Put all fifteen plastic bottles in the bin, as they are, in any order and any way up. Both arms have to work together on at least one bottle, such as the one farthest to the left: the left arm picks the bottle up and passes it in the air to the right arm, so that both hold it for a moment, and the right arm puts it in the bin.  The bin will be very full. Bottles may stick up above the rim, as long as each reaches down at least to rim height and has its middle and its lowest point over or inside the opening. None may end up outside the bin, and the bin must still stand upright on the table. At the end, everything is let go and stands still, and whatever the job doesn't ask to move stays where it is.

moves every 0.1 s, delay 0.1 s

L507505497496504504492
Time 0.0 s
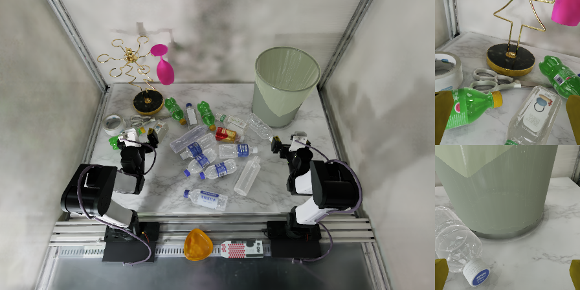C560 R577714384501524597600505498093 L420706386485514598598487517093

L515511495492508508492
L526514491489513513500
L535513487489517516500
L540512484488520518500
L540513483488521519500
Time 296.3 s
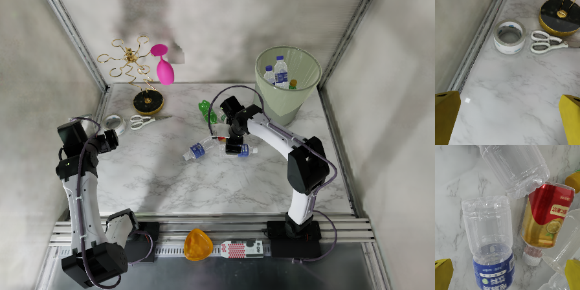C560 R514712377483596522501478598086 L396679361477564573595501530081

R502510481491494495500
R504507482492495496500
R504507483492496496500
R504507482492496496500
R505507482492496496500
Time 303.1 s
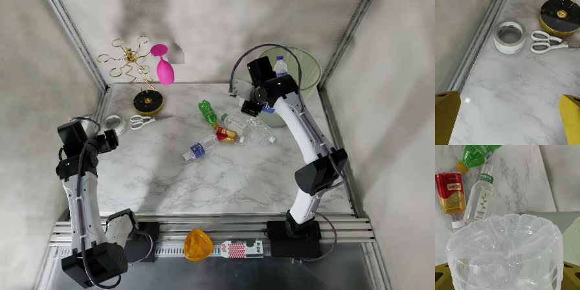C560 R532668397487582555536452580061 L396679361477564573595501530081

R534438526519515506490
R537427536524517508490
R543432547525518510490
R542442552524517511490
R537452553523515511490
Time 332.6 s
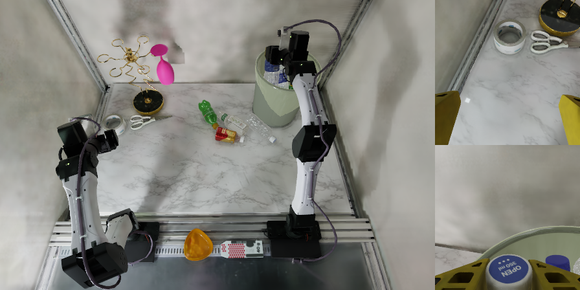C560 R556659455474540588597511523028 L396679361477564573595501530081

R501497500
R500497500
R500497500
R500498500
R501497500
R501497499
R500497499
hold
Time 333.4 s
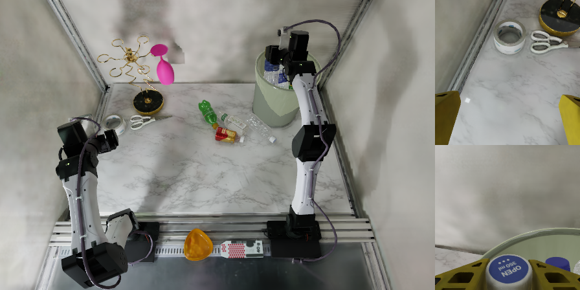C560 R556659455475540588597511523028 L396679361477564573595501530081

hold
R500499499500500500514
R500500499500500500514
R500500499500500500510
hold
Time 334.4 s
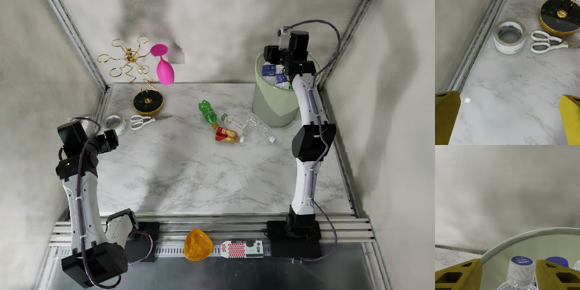C560 R556660455475541588597511523040 L396679361477564573595501530081

R512473456494504498500
R515466450494505497500
R517468447493506496500
R518480446489507496500
R518492448486507495500
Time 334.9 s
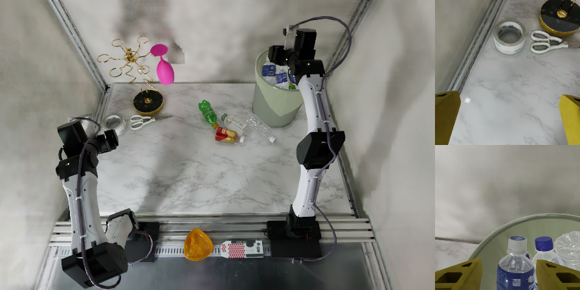C560 R559651443479544587598510518040 L396679361477564573595501530081

R519498447484507495500
R519498445484508494500
R518492445486508494500
R517486447489507495500
R515484452491506495500
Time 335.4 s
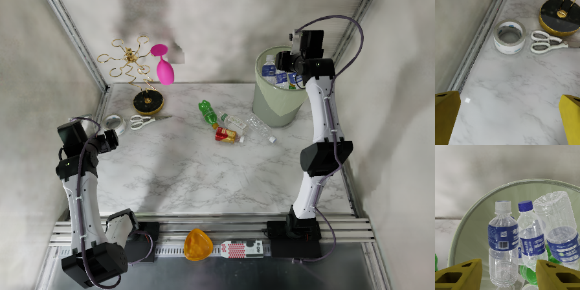C560 R564650428489558581599507508040 L396679361477564573595501530081

R512487457492505496500
R511490461493505497500
R509492465493504497500
R507492471495503498500
R506491474496503498500
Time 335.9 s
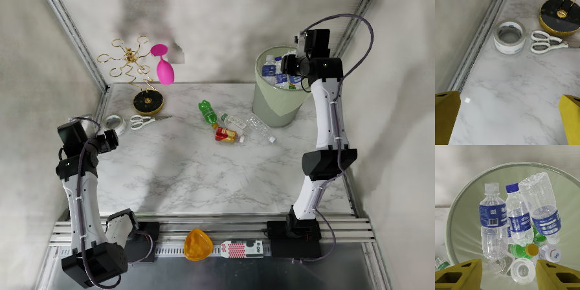C560 R568647418497564576600503502040 L396679361477564573595501530081

R505490475497502499500
R504488474497502499500
R504485474498502499500
R504484473498502499500
R504487475
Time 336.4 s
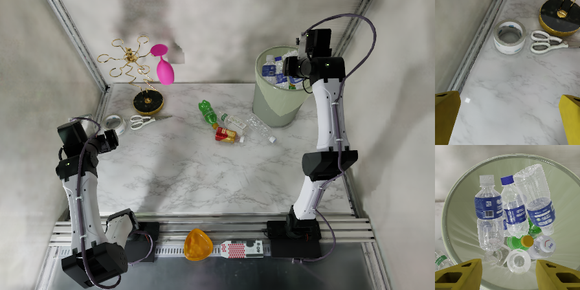C560 R569647415499567575600501500040 L396679361477564573595501530081

R503489478
R502490481
R502490482
R502490483
R502491484
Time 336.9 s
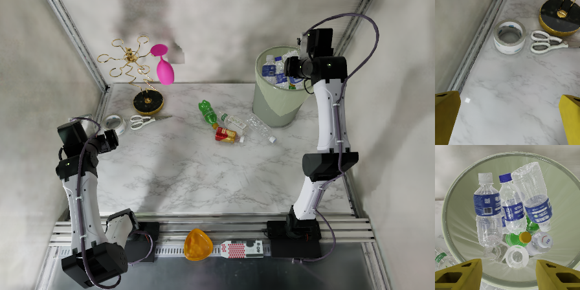C560 R570646414500567574600501500040 L396679361477564573595501530081

R501491486
R501492490
R500497495
R500502499
R500505502
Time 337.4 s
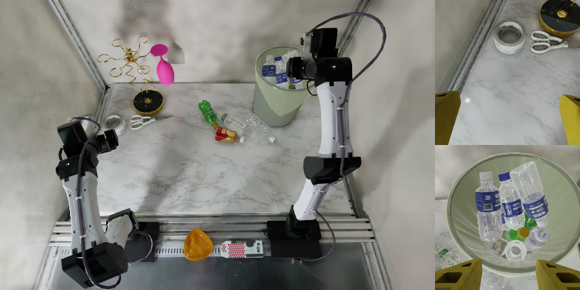C560 R570643409500567574600501499040 L396679361477564573595501530081

R500504502
R500504502
R500504502
R500504502
R500504502
R500504502
R500504502
R500504502
R500503502
R500501502
R500500502
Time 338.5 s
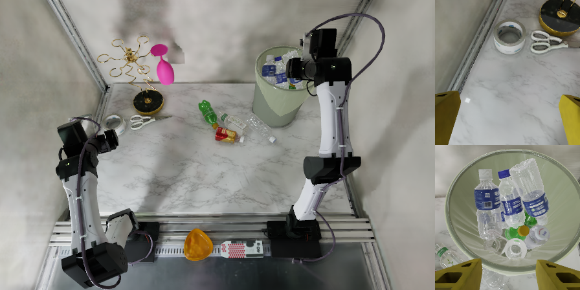C560 R570644409500568573600501499040 L396679361477564573595501530081

hold
R500500502
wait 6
R491506497498498498530
R483511493495496497530
R473517488493493495516
R464518483492491494500
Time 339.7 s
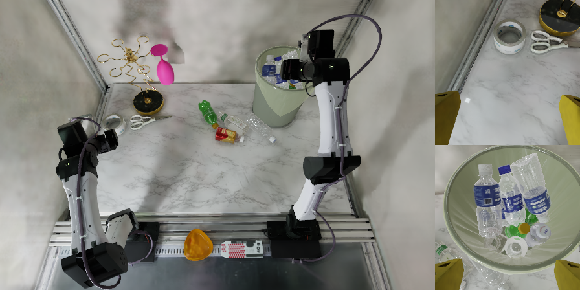C560 R568646409500569572600500500069 L396679361477564573595501530081

R463521480491490494500
R465517478492490494500
R466514476492489494500
R465514474492488493500
R465517475491487493500
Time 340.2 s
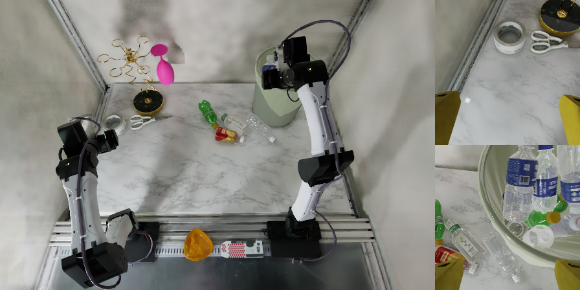C560 R552655406494576564599496513070 L396679361477564573595501530081

R466523476490486493500
R467526478489486493500
R468532483489485492500
R468536487488485492500
R469544491487484492500
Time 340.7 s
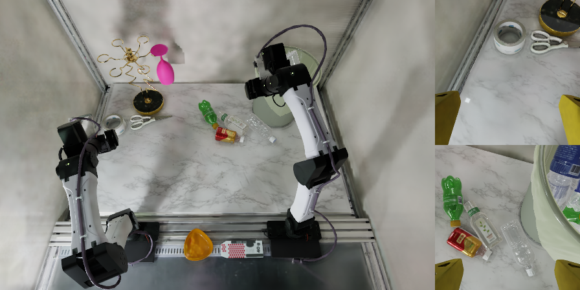C560 R538661401488581558595493529070 L396679361477564573595501530081

R471550497486484493500
R473553499485483493500
R474550501487483494500
R474549503487483495500
R475547504488483497500
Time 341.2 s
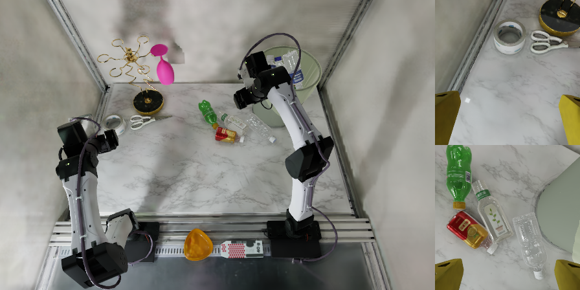C560 R530678403488589544589490544070 L396679361477564573595501530081

R475545506489483498500
R477542509491482499500
R478538511493482500500
R479538513493482500500
R484526508495486500500
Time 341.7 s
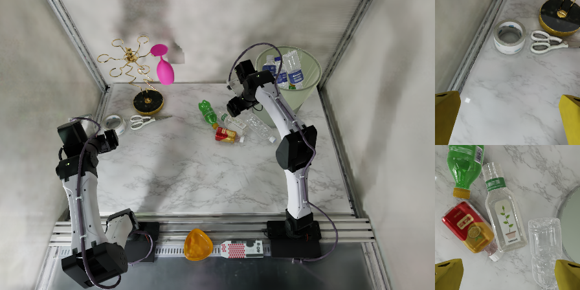C560 R524697407486594530581493559070 L396679361477564573595501530081

R487525507495487501500
R490523504494488501500
R490523507495488501500
R492525506494489501500
R496523501493491500500
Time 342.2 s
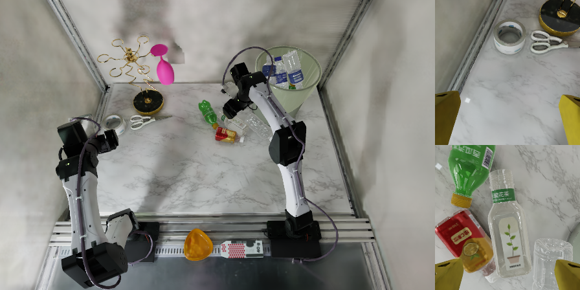C560 R520706412483595525573495568070 L396679361477564573595501530081

R497518500494492501500
R498514497494493501500
R498514495494493501500
R498514495494494500500
R498515495494494500500
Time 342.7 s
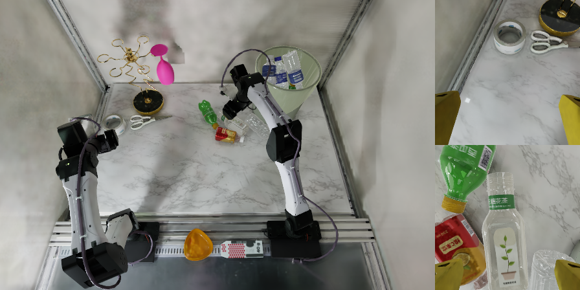C560 R520711415482596523569496572070 L396679361477564573595501530081

R498515496494495500500
R498513495494495501500
R499510493494496501500
R499508492494496501500
R499506491494497501500
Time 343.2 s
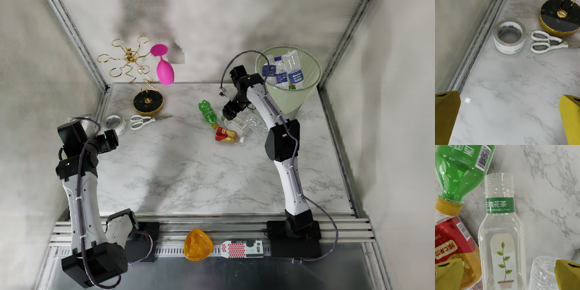C560 R519714416482596522568496574070 L396679361477564573595501530081

R498506491494497501500
R499507491494497500500
R500508491494497500500
R501506491495498499500
R501503493496499499500
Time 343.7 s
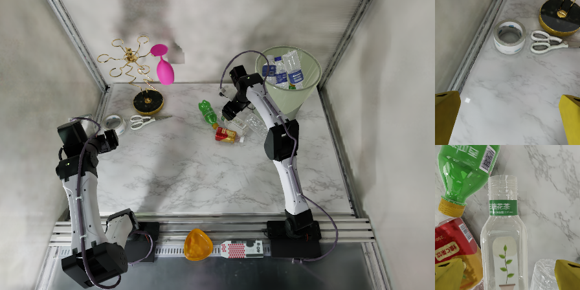C560 R519715416480596519566499575070 L396679361477564573595501530081

R501500496
hold
hold
hold
hold
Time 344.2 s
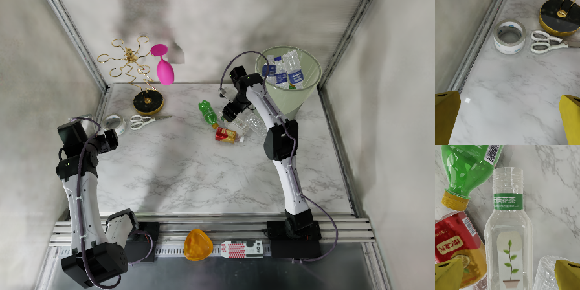C560 R519715414480597516565500576070 L396679361477564573595501530081

hold
R497514503500499500500
R494528505
R492538506500498500500
R491535509
R490529513504498502500
R490523514505498502500
R490521512504498502500
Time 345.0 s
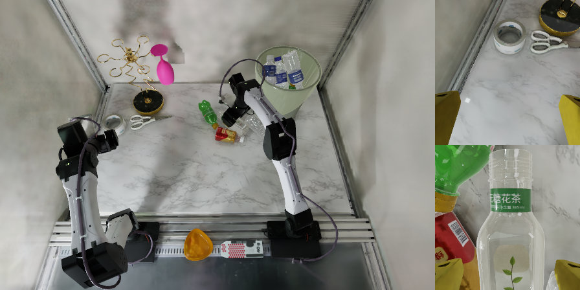C560 R519726414482598513565502576070 L396679361477564573595501530081

R490519511504498502500
R491519509503498501500
R491517507502498501500
R491516506502499501500
R491515506503499501500
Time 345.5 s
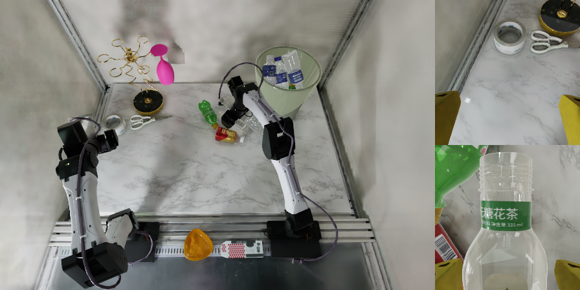C560 R518731416481597513564502577070 L396679361477564573595501530081

R491513507503498502500
R491513505503498501500
R491510504
R492510503
R493509502
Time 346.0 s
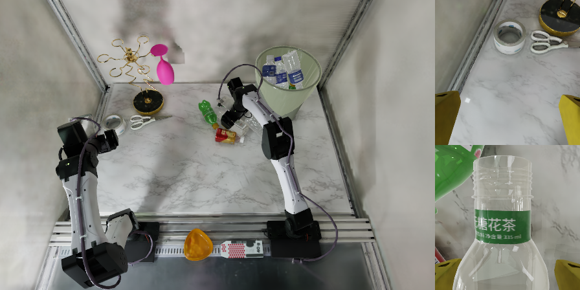C560 R518733417481597515564501577070 L396679361477564573595501530081

R493509502
R493508502
R493508502
R493507501
R495505500
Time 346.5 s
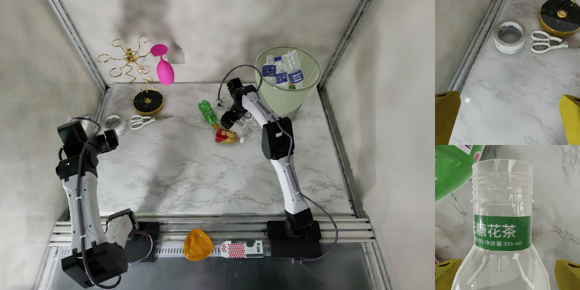C560 R517734417480597515563501577070 L396679361477564573595501530081

R497502501
hold
R501499502
R501499501
R501498501
R501498501
R501498501
R501498501
R501498501
R501498501
R501498501
R501499501500501500464
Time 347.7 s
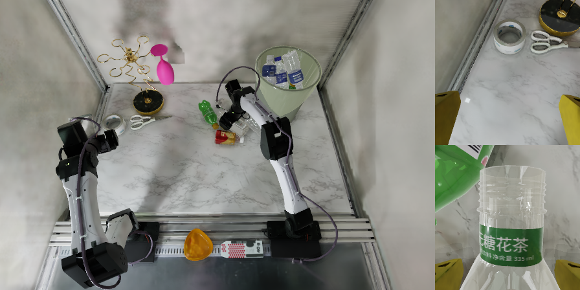C560 R515736417480597515562500578070 L396679361477564573595501530081

R501499501500501500464
R501499501500501500480
R501498501500501500492
R501498501500501500492
R500499500500501500492
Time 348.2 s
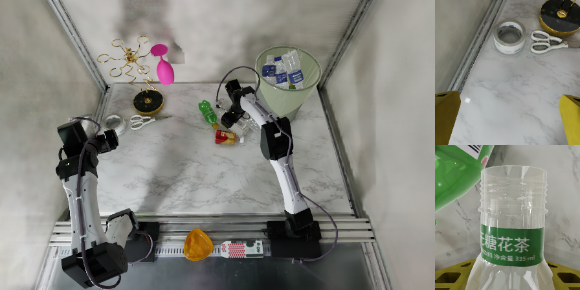C560 R515736417480597516562500578042 L396679361477564573595501530081

R504490492496501499490
R507481484493501497490
R507462486494502498490
R507449487496503498490
R508439494502507500490
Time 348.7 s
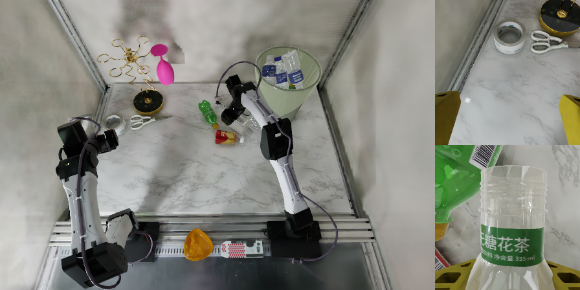C560 R515727418479596516563500578042 L396679361477564573595501530081

R510435496506511502490
R515435495508514502490
R517418497513516504490
R514423498514513504490
R516418497516513505490
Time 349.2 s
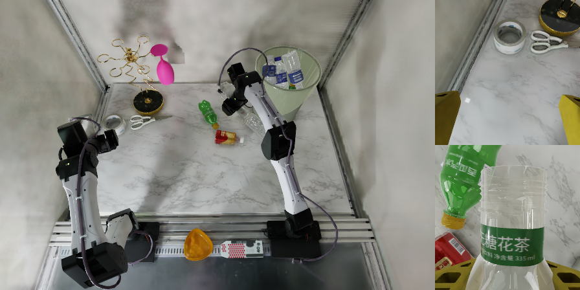C560 R517705419478594528571495570042 L396679361477564573595501530081

R519423497516515505490
R522422499518516506490
R524416501521517508490
R520432503518514507490
R521429504519513507490
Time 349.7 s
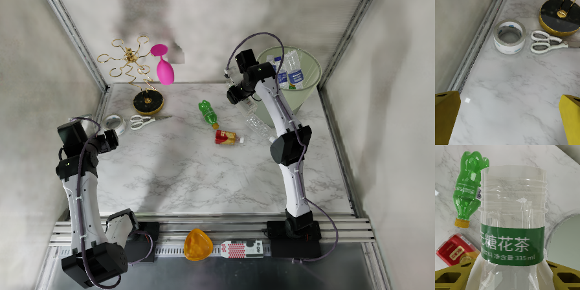C560 R521685417478588542580491560042 L396679361477564573595501530081

R522429504520514508490
R526422504522514509490
R522430503520511508490
R525423503522511509490
R528422508524510510490
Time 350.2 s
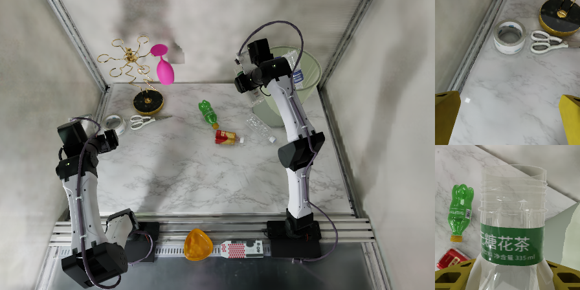C560 R528667417479579558587488548042 L396679361477564573595501530081

R534416513526510511490
R528424511524508510490
R531420514526507511490
R534422517527506512490
R526432513523504510490
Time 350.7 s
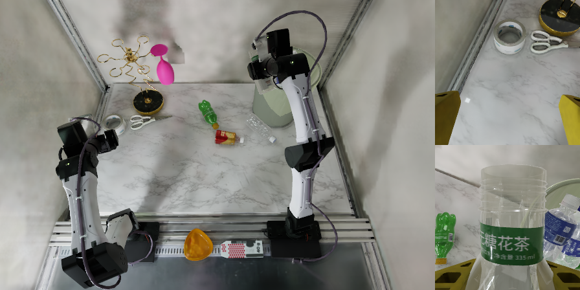C560 R540652424480566573592487536042 L396679361477564573595501530081

R528441516522503510490
R526450518520502509490
R528458523519501509490
R521464518516501508490
R521478521514501507490
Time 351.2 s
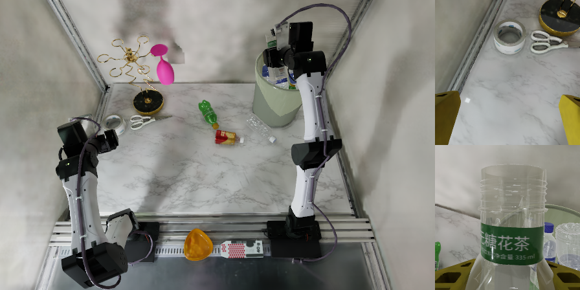C560 R554642431481553583595490528042 L396679361477564573595501530081

R518492524511500507490
R521503527509500507490
R518494521509500506490
R518498519509501506490
R514508518507500507490
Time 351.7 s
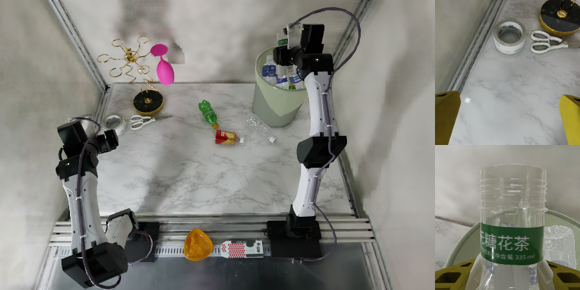C560 R562647438481550584596494526042 L396679361477564573595501530081

R514521518504500507490
R512506513506501506490
R510497507508501506490
R505497502508500505490
R503501497506500505490
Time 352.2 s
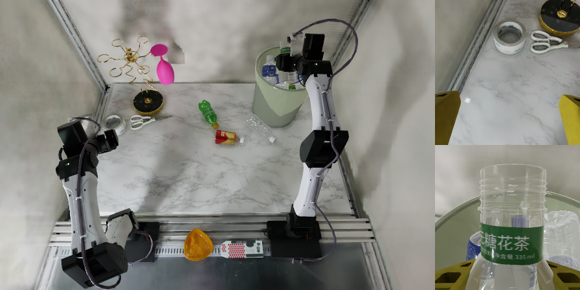C560 R568663443480555581597500524042 L396679361477564573595501530081

R504489494508500504490
R504470495512500504490
R502461495514500503490
R501461495514500503490
R500466495512500502490
